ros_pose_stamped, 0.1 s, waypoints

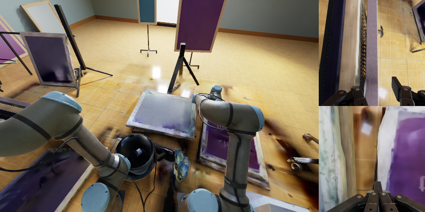R 724 -458 144, 1 0 -100, -20 -98 0, 0. L 418 859 596, 31 30 -91, 95 -20 25, 50. Camera -109 -35 1099, 70 1 -72, 4 -100 2
right_pose: {position: {x: 0.7243, y: -0.4579, z: 0.1440}, orientation: {x: 0.995, y: -0.099, z: 0.003, w: 0.001}}
right_gripper: {position: 0.0003}
left_pose: {position: {x: 0.4183, y: 0.8595, z: 0.5964}, orientation: {x: -0.744, y: -0.631, z: -0.217, w: 0.014}}
left_gripper: {position: 0.0499}

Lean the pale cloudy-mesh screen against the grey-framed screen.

right_pose: {position: {x: 0.7249, y: -0.4578, z: 0.1443}, orientation: {x: 0.995, y: -0.094, z: 0.010, w: 0.000}}
right_gripper: {position: 0.0004}
left_pose: {position: {x: 0.4216, y: 0.8592, z: 0.6122}, orientation: {x: -0.747, y: -0.629, z: -0.218, w: 0.010}}
left_gripper: {position: 0.0502}
